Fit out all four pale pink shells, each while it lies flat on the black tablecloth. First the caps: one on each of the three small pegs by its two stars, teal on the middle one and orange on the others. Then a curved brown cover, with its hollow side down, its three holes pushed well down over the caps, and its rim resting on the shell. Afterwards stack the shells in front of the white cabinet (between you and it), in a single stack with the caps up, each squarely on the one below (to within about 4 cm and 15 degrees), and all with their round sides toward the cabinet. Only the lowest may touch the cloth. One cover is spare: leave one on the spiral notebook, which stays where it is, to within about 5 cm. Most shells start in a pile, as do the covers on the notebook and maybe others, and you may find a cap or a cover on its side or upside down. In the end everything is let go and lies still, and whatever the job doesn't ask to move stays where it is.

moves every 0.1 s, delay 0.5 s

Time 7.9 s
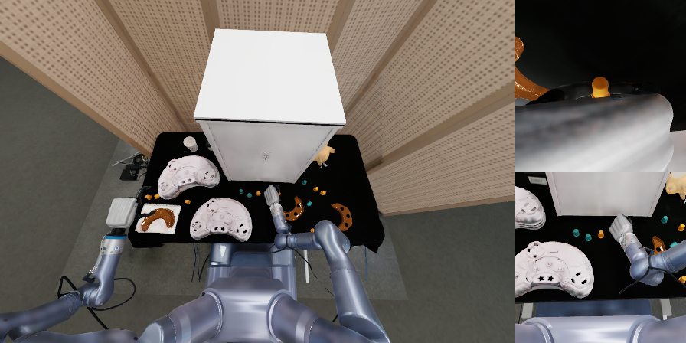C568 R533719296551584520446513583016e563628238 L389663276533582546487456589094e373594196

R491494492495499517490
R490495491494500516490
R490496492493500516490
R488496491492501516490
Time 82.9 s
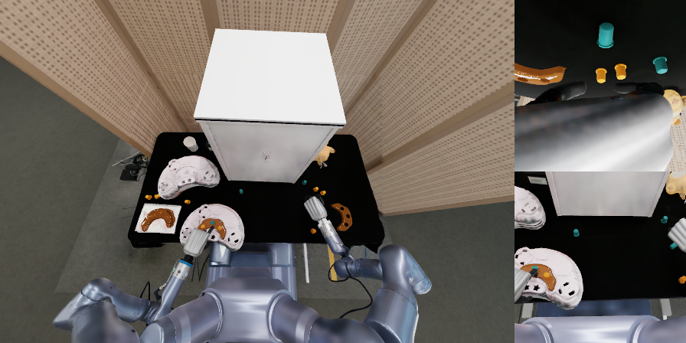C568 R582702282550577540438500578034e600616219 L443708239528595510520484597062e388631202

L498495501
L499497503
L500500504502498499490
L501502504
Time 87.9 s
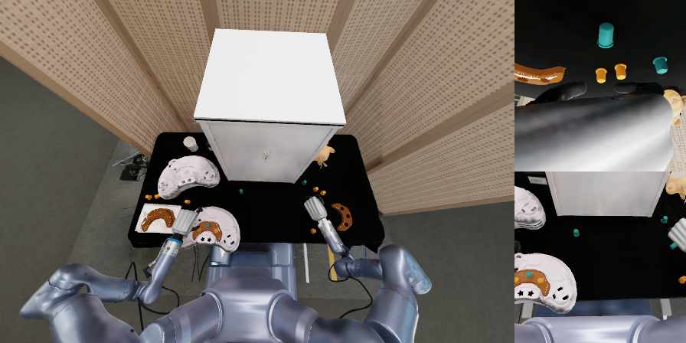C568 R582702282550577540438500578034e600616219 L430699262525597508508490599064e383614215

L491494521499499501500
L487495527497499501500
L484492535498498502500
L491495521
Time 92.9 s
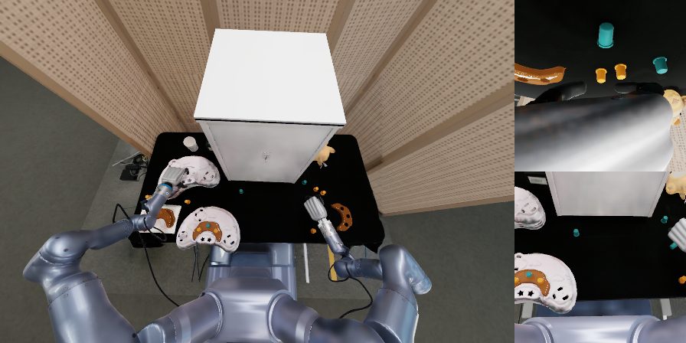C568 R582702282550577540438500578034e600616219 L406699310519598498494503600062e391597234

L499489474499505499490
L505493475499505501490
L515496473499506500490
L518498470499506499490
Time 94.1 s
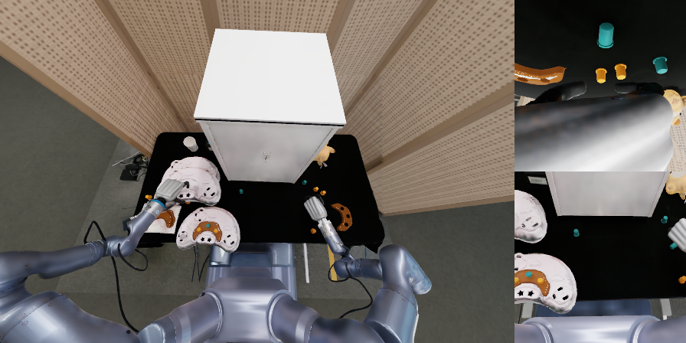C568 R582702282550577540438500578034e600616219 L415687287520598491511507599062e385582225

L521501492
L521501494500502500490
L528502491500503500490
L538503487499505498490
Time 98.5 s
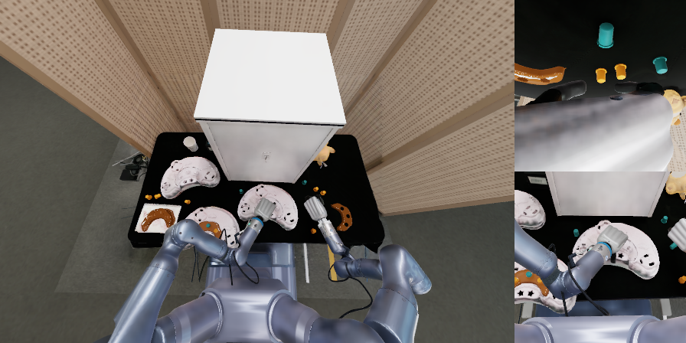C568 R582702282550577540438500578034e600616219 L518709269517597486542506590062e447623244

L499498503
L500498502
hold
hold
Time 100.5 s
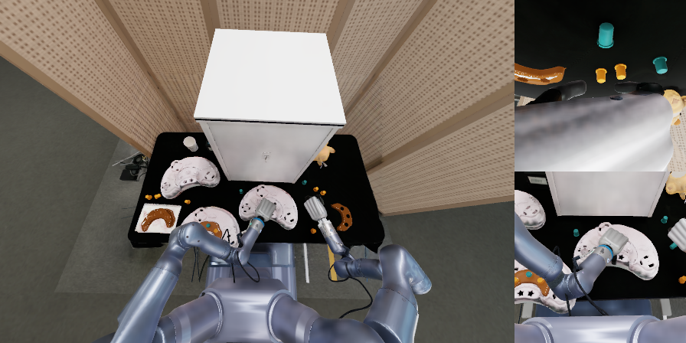C568 R582702282550577540438500578034e600616219 L519713269517598487542505591062e450624242

hold
R497508500 L500500499500500500514
R494517500 L500500499500500500512
R494520498 L500500500500500500508
R496519498
R497516499
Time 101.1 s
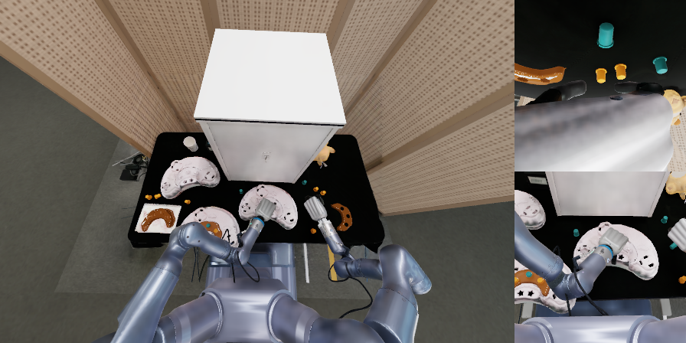C568 R582702282550577540438500578034e599617219 L518713270516598487542505591062e451624242

R497515499
R498511499 L500489499e504488505
R498509498 L500478499e503481510
R498507498 L498480504
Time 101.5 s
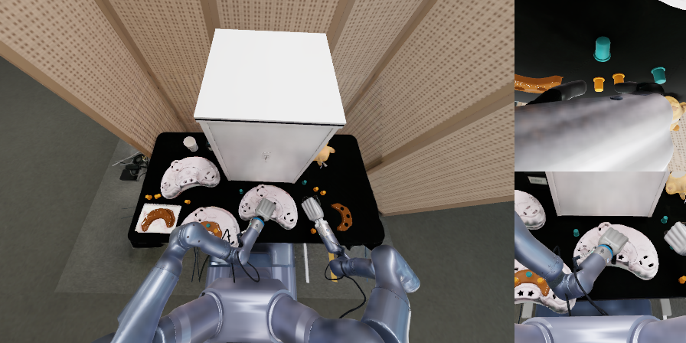C568 R580708282550577540438500578034e597622218 L518713270516598487542505591062e451624242

R498506498 L496487506500498500500
R499504499 L483489509497495499500
R500504499 L473486513495493499500
R500503499 L475490514496494500500
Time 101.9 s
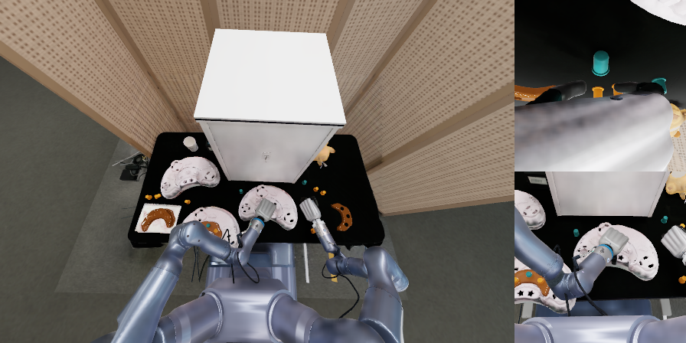C568 R579713283550576540438500578034e594627217 L519711269516598486542506590062e451622244

R499502498 L475494510497495499500
R499502499 L469496508496494498500
R499502499 L463495512496493499500
R500502499 L464495510497494499500e473486504
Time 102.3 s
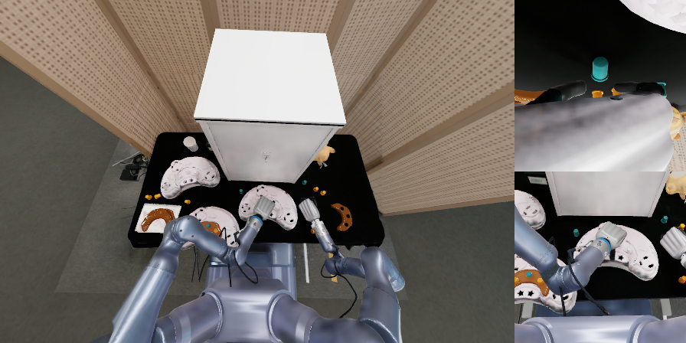C568 R579715282550577540438500578034e593628216 L514705271518597484539508592062e448616247

L464497508498495499500
L463498508498495500500
L463498508498495500500
L463499506499495499500
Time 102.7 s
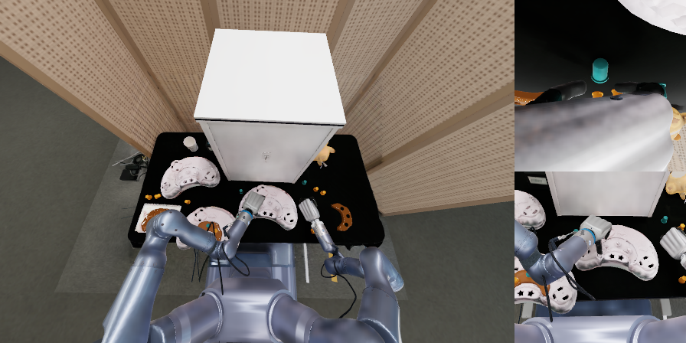C568 R579715282550577540438500578034e593629216 L503702275521596481531512594062e438611250

L463500505499495499500
L462501505499495499500
L462500505499495499500
L462501504499495500500
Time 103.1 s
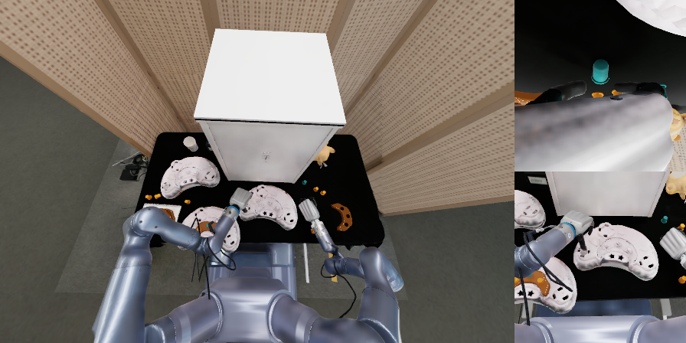C568 R579716282550577540438500578034e593629216 L489700279524595479524515596063e427606250

L463501504500495500500
L463502503500495499500
L463502503500495499500
L462502503501495500500
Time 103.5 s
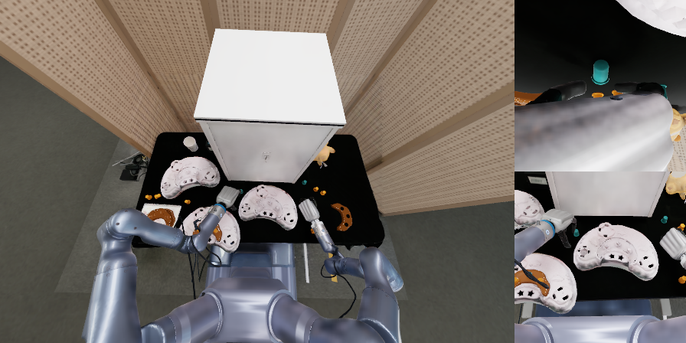C568 R579716282550577540438500578034e593629216 L474700281527594479518516597063e415603248

L462503503502495500500
L462504502501494500500
L461504502501494500500
L462504502502494500500
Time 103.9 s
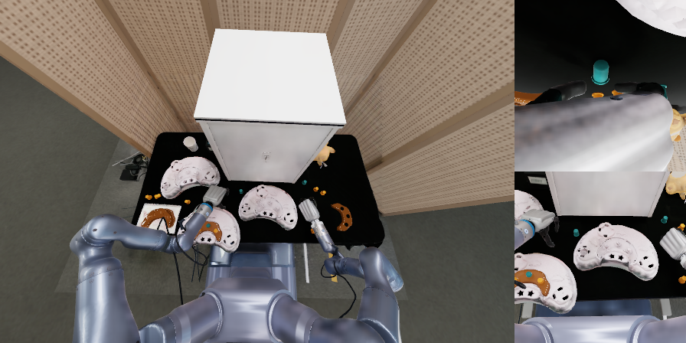C568 R579716282550577540438500578034e593629216 L459700283530593481511517598063e405601244

L462506501502494501500
L462507501502494500500
L462507501502494500500
L462507500502494501500
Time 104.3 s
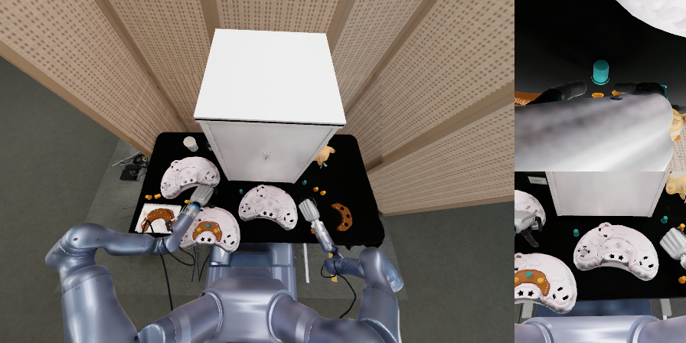C568 R579716282550577540438500578034e593629216 L444701284533593485503515599063e396601238

L464508500503493501500
L463510500504492501500
L467511499503492500500
L479507498502495500500
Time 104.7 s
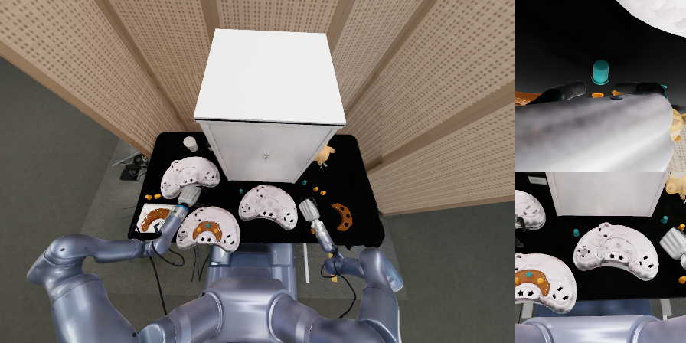C568 R579716282550577540438500578034e593629216 L430703285534593491495512599063e390602232

L484507499502495501500
L484509499503494501500
L484509499503494500500
L487507500502495500500
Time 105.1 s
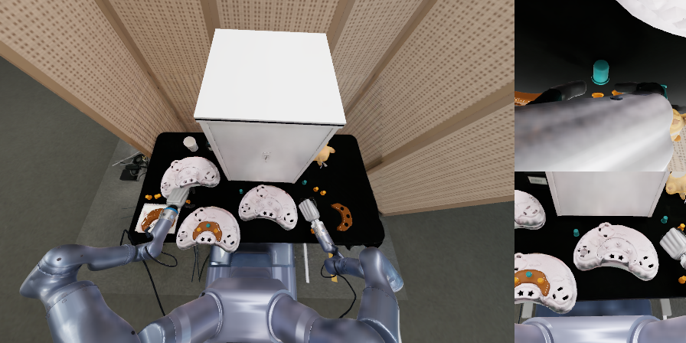C568 R579716282550577540438500578034e593629216 L415707286535594499484507598063e386605226

L490506500502496501500
L492505500502496500500
L493504499501497500500
L494502500
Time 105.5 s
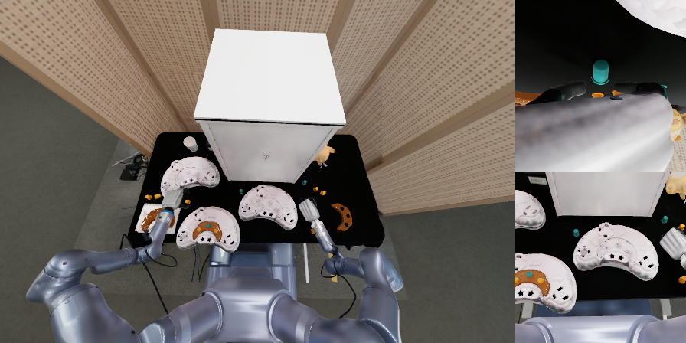C568 R579716282550577540438500578034e593629216 L408710286534594505476504597063e385610223

L495504500501498500500
L497507500
L498507499501498500500
L498503499
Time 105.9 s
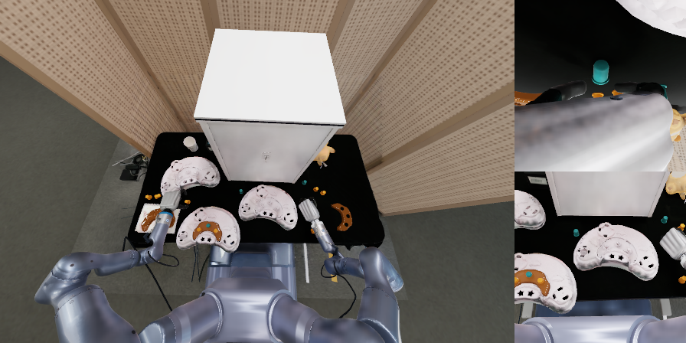C568 R579716282550577540438500578034e593629216 L404712286533594509471501596063e386613221

hold
hold
hold
hold
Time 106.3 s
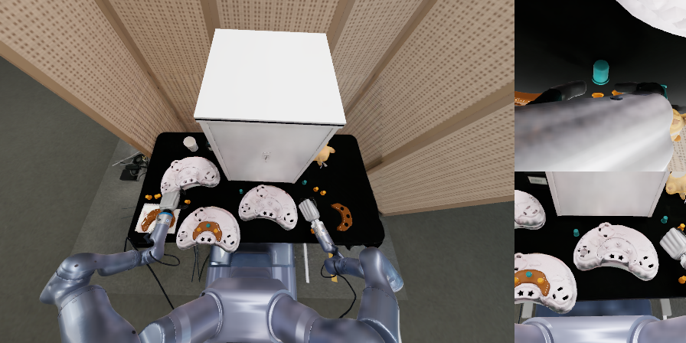C568 R579716282550577540438500578034e593629216 L403714286533594510469500595063e386615220

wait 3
R499504500
R499507500501501499500
R499508499
R500508500
R501507500
R500507500
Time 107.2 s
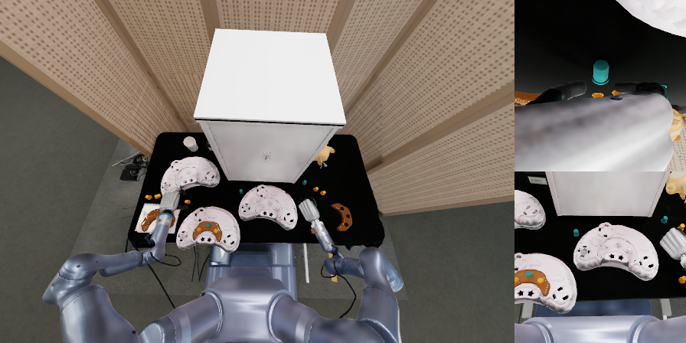C568 R579716282550577540438500578034e592630216 L402715286533594511468500595063e386617220

R500505500
R500505500
R500506499
R500504499
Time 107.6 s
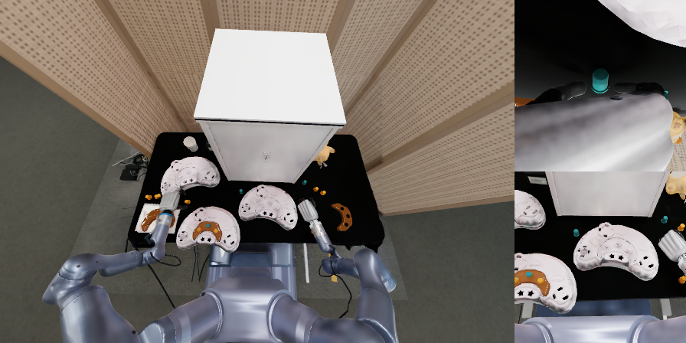C568 R579719282551576540438500579034e590633215 L402715286533594511468500595063e386617220

hold
hold
hold
hold
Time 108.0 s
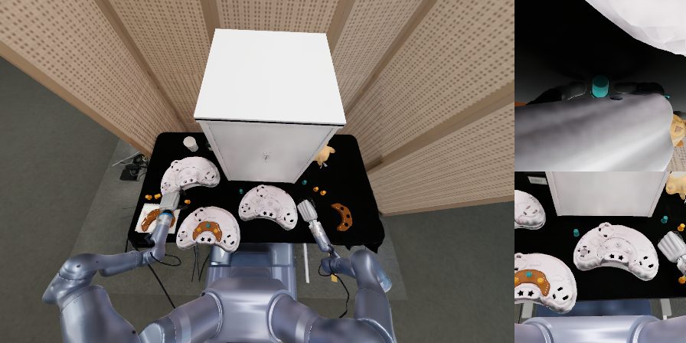C568 R579722282551576540438500579034e589635214 L402715286533594511468500595063e386617220

R500500500500500500466
R500500500500500500466
R500500500500500500489
R500500500500500500489
R500500500500500500489
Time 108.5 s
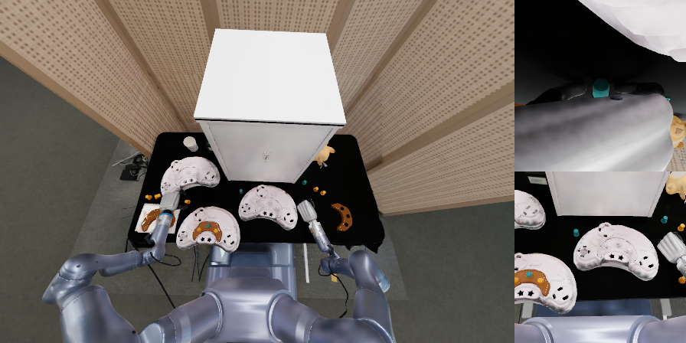C568 R579722282551576540438500579034e588636213 L402715286533594511468500595063e386617220

R499495500498500503490
R499489501497500505490
R497485504495500510490
R493486504493500515490
R489486505492500515490
R487486505492500515490
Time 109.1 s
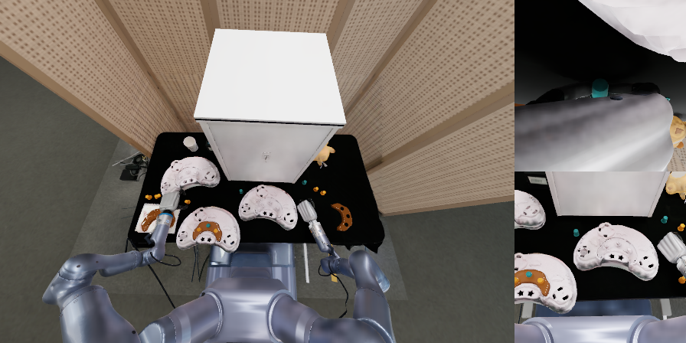C568 R579722282550577540438500579016e589635214 L402715286533594511468500595063e386617220

R484486505491501515490
R484486505491501514490
R481486505492501515490
R480486505492500515490
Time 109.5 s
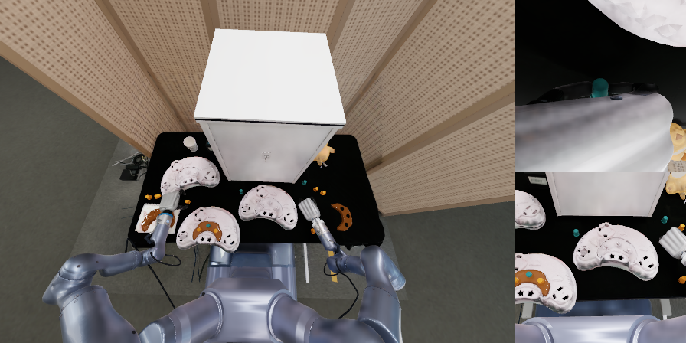C568 R576718282536588532439496579016e594626218 L402715286533594511468500595063e386617220

R478487504491500515490
R478488505491501514490
R475489504491501514490
R474489504491501515490
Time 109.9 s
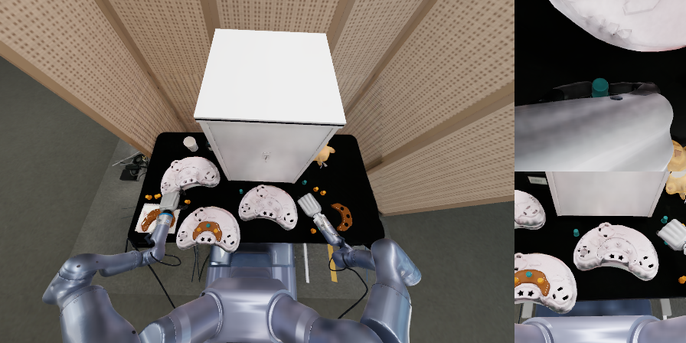C568 R569713283514597518442493581016e596617223 L402715286533594511468500595063e386617220

R473490503491501515490
R473491504492501514490
R471493503492501514490
R469494502491501514490
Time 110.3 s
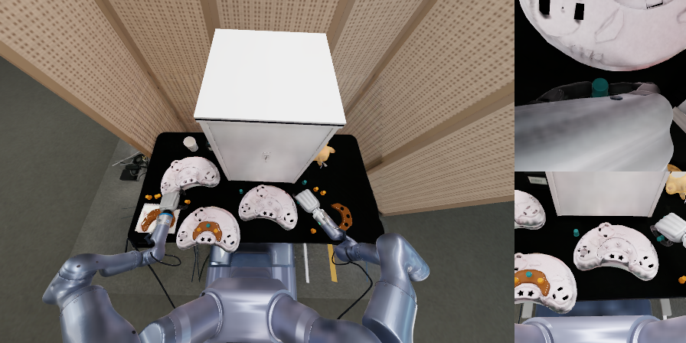C568 R560709284490599504446491584016e596611227 L402715286533594511468500595063e386617220

R467497501490501514490
R467498502491501515490
R468501500492501514490
R471503499493501511490
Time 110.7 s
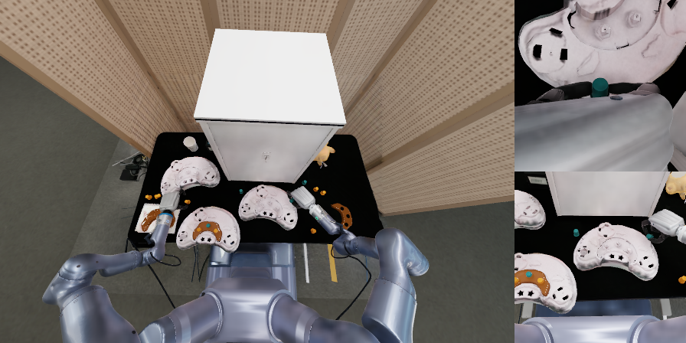C568 R548705284467594491451491587016e594609231 L402715286533594511468500595063e386617220

R477502500495501509490
R482503500496500507490
R485504500497500505490
R487504500498500504490
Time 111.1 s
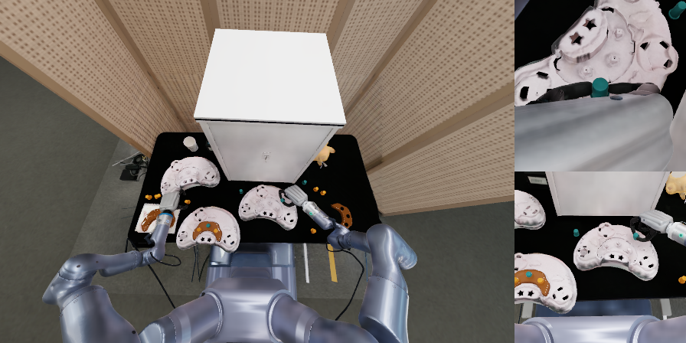C568 R535704284446582479455494589016e590611233 L402715286533594511468500595063e386617220

R490503500498501504490
R492502500498500503490
R492502500498500503490
R494502500
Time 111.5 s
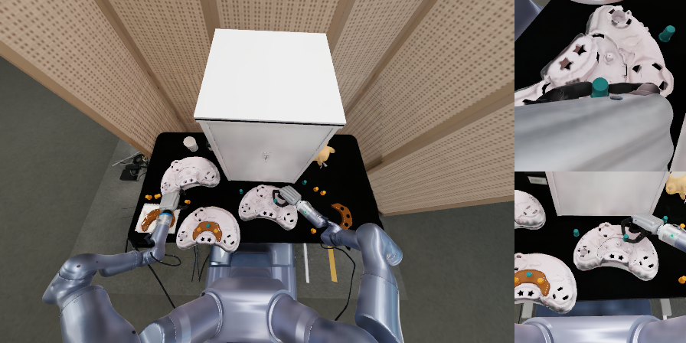C568 R527706284436572473457496590016e587616234 L402715286533594511468500595063e386617220

R495504500500500502490
R497505501
R498504500
hold
